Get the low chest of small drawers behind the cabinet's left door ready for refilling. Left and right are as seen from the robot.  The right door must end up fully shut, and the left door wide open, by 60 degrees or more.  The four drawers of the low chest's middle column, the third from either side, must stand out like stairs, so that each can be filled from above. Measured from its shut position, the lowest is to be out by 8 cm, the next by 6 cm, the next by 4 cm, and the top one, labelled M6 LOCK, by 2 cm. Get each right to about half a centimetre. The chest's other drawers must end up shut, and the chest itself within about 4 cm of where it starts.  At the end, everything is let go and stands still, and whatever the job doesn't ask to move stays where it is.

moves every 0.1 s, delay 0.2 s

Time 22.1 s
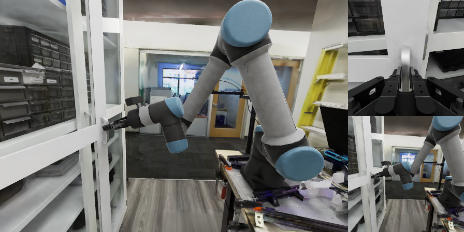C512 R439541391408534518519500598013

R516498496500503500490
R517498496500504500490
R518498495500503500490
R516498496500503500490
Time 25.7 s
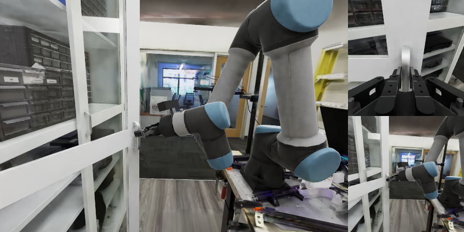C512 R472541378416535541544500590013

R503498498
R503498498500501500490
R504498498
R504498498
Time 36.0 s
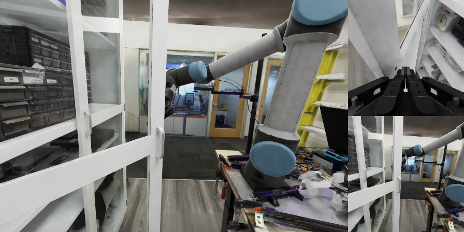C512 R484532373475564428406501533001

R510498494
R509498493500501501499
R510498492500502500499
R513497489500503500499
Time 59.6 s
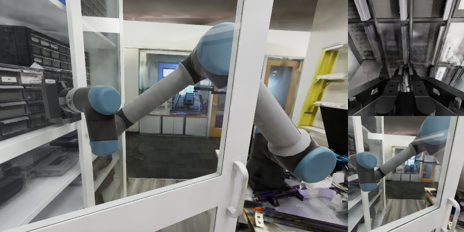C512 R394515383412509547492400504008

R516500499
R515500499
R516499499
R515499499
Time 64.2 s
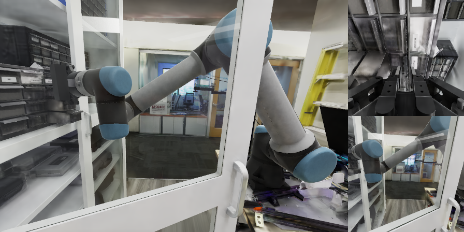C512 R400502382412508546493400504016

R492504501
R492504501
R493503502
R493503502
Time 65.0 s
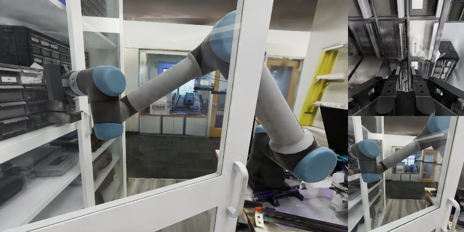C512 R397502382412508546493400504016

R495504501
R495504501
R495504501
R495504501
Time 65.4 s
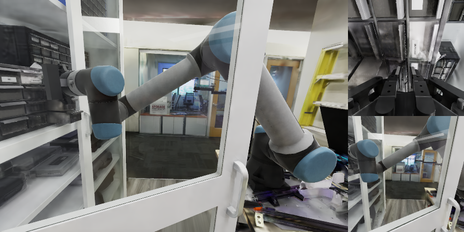C512 R396502382412508546493400504016

R495504501
R495504502
R495504502
R495504501
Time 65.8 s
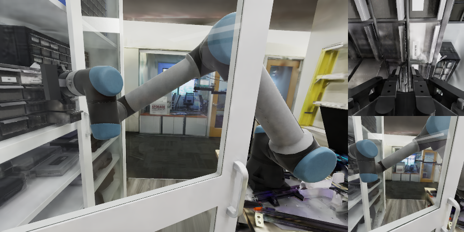C512 R395502382412508546493400504016

R495504501
R496503501
R497503501
R498503501
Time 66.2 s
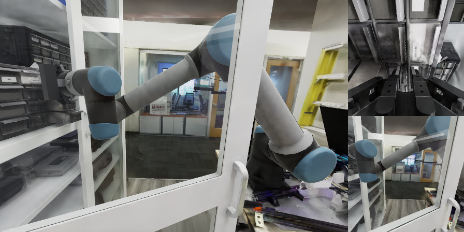C512 R394502382412508546493400504016

R498503501
R498504501
R498503501
R499501501
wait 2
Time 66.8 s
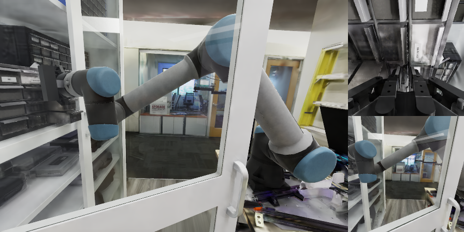C512 R393503383412509546492400504016

hold
R500500500500501500484
R500501500500501500484
R502501500500500500484
R505500500500500500493
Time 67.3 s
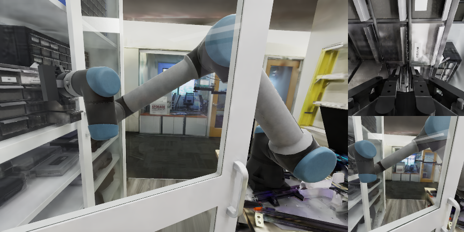C512 R393503383412509547492400504011

R511500500500500500493
R515500500500500500493
R514500500
R513500500
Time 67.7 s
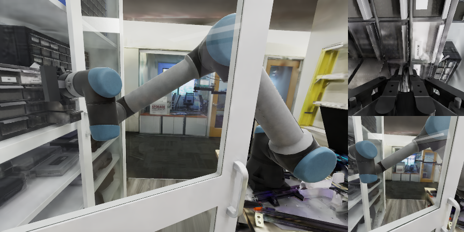C512 R396503383412508547493400504007

R515499500
R514499500
R511500500
R508499500
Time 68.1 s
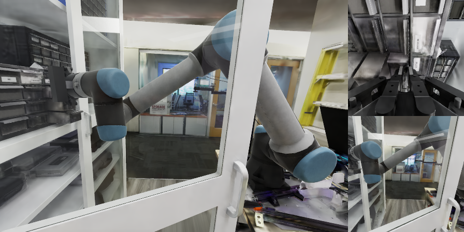C512 R401503383412508546493400504007

R508499500
R507499500
R505499500
R504499500
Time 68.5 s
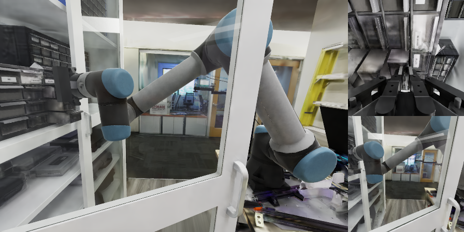C512 R403503383412508546493400504007

R503499500500501500514
R503499500500501500509
R502499500500501500509
hold
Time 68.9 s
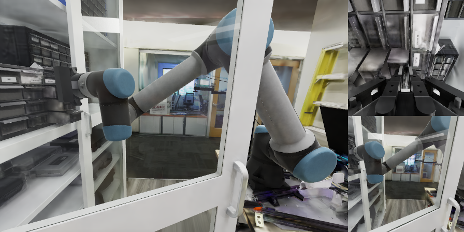C512 R403503383412508547493400504012

hold
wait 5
R506499500
R511498500
R511493500
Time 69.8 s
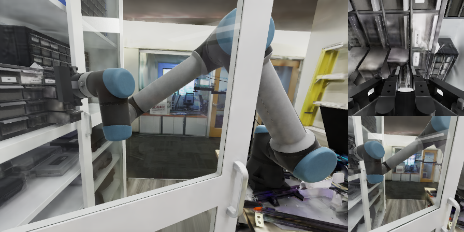C512 R404503383412509547493400504016

R508488500
R503485500
R501485500
R496485500
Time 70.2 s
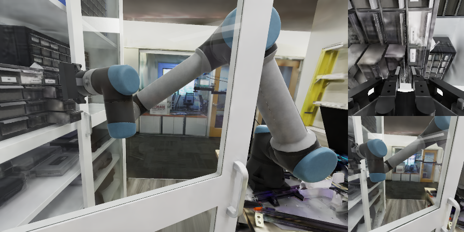C512 R408500383412509547492400504016

R494484500
R491485500
R490486500
R489489500
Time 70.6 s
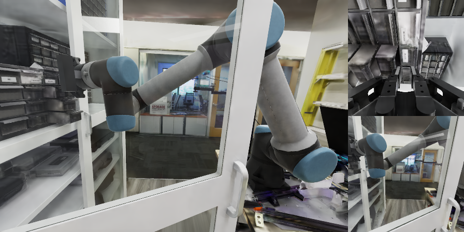C512 R406496383412509547492400504016

R488493500
R489497500
R489500501
R490502501
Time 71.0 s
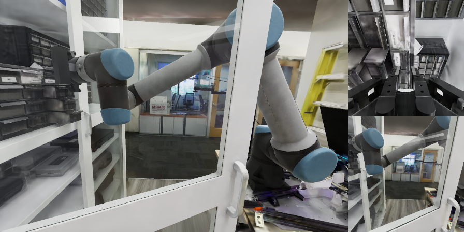C512 R403492383412508547493400504016

R490503501
R491503501
R491503501
R491503501
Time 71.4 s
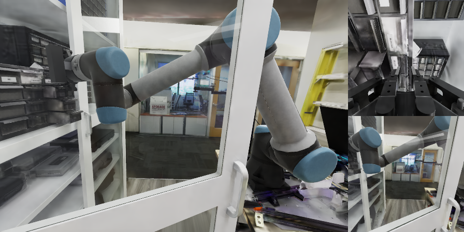C512 R400491383412508547493400504016

R492503501
R493503501
R493504501
R493504501
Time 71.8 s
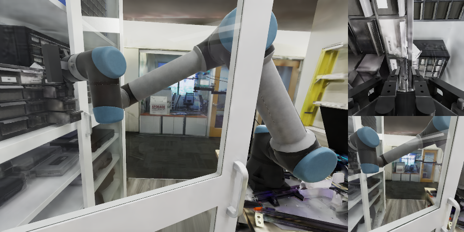C512 R398491382412508547493400504016

R494504501
R495503501
R495503501
R494503501
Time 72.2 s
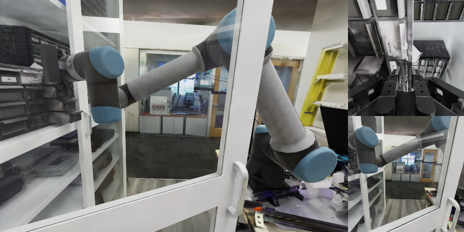C512 R397491382412508547493400504016

R494504501
R494504501
R495504502
R495503502
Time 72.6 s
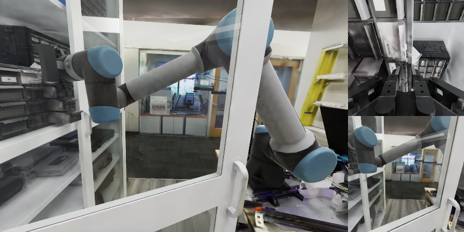C512 R395491382412508547493400504016

R495504501
R494504501
R495504501
R495503501
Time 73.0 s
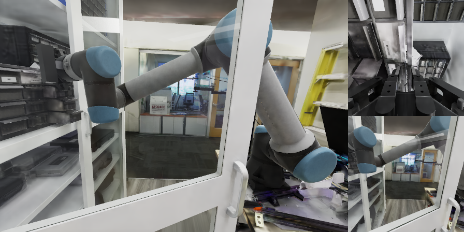C512 R395491382412508547493400504016

R496503501
R496503501
R497504501
R497504501
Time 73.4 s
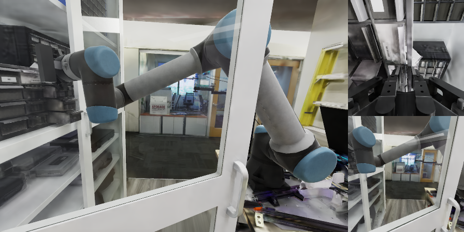C512 R394491383412508547493400504016

R498504501
R498503501
R498502501
R499502500
hold
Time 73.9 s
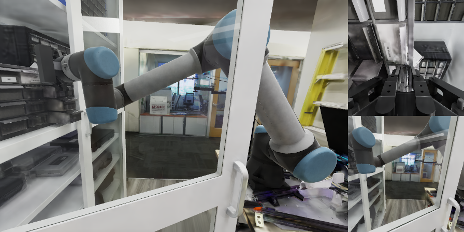C512 R393491383412508547493400504016

hold
hold
R500501500500500499484
R500501500500500499484
R503500500500500500484
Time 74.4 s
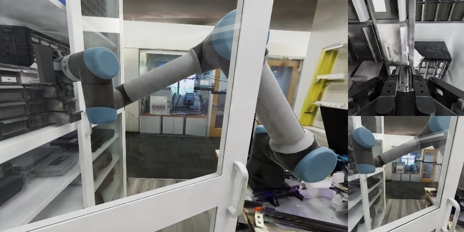C512 R393492383412509547493400504016

R505499500500500500492
R509500500500500500492
R510500500500500500492
R511500500
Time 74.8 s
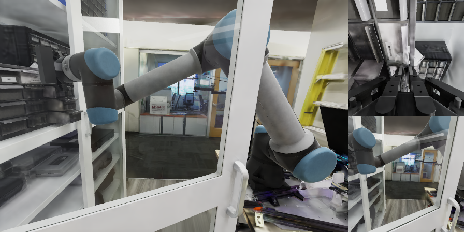C512 R394492383412509547493400504008

R509499500
R508499500
R506499500
R504499500
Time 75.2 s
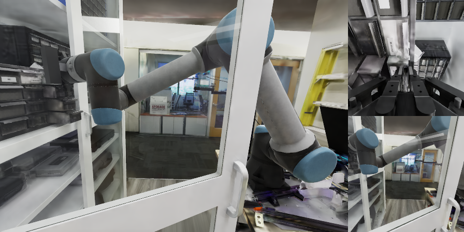C512 R397492383412508547493400504008

R503499500
R502499500500500499514
R502500500500500499508
R502499500500500499508
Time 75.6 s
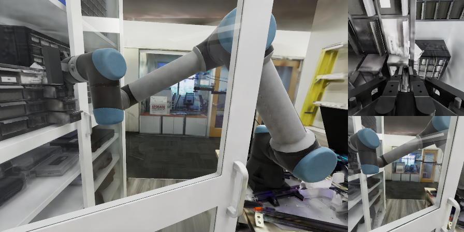C512 R398492383412508547493400504008

R502499500
R501498500
hold
hold
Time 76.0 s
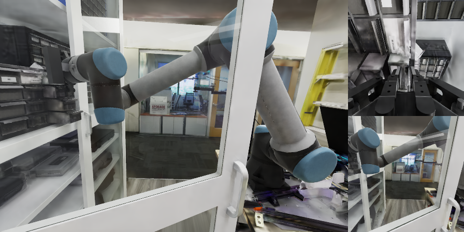C512 R399492383412509547492400504016

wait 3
R506499500
R511499499
R515500499
R514500499
R515500501
R515499502
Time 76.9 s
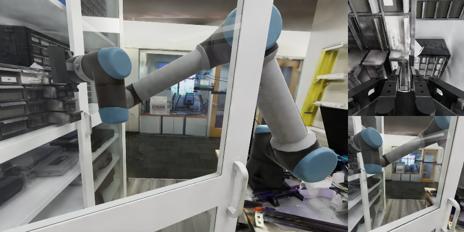C512 R402492383412509547492400504016

R515499503
R514500503
R514500504500500501540
R513500505500500501540
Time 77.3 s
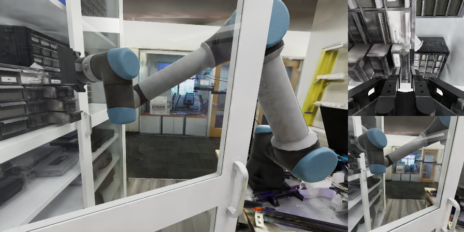C512 R408492383412509547492400504016

R509499504500500500540
R508500504500500500540
R508500503500500500540
R509500504500500500532
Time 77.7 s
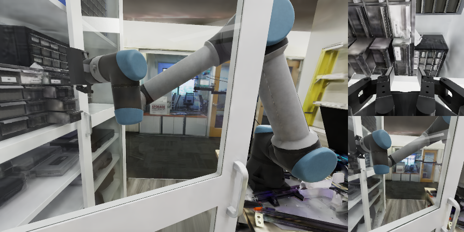C512 R412492385412509547492400504053

R508499504500500500519
R507500504500500500507
R507500504
R506500503
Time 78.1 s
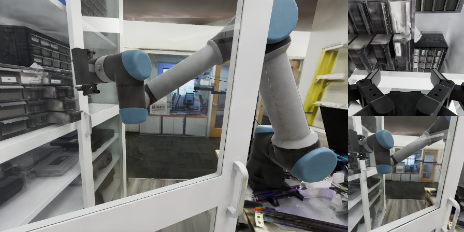C512 R415492386412509547492400504085

R506500503
R505500503
R505500503
R504500503
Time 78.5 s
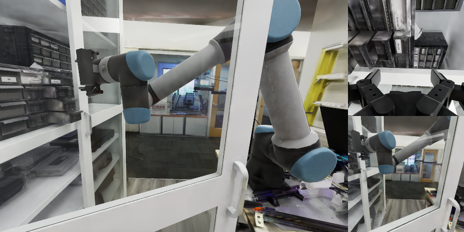C512 R417492387412509547492400504085

R504500502
R503500502
R503500502
R502500502
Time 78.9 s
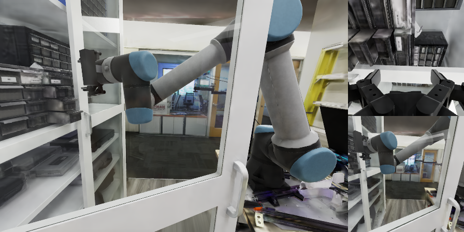C512 R419492387412509547492400504085

R503500502
R502500502
R503500502
R502500502
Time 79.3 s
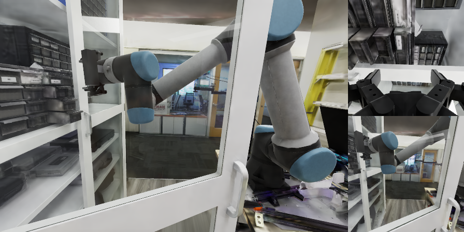C512 R420492388412509547492400504085

R503500502
R502500502
R503500502
R502500502
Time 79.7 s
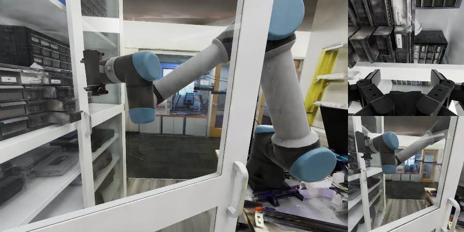C512 R421492388412509547492400504085

R503500502
R502500501
hold
hold
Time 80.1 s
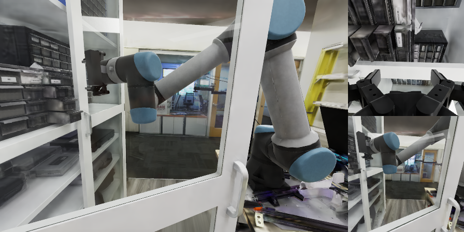C512 R421492389412509547492400504085

hold
hold
hold
hold
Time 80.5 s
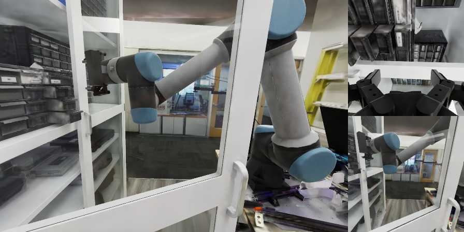C512 R422492389412509547492400504085

hold
hold
hold
hold
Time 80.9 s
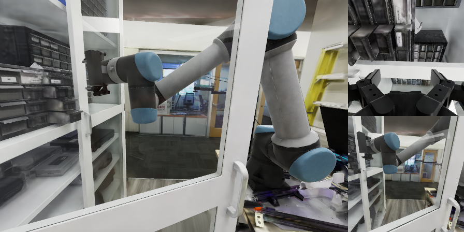C512 R422492389412509547492400504085

hold
hold
hold
hold
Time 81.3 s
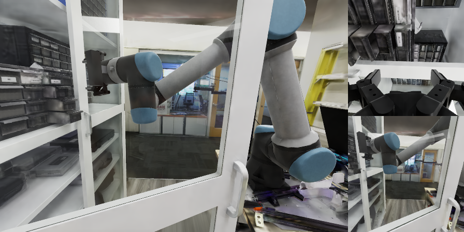C512 R422492389412509547492400504085

done
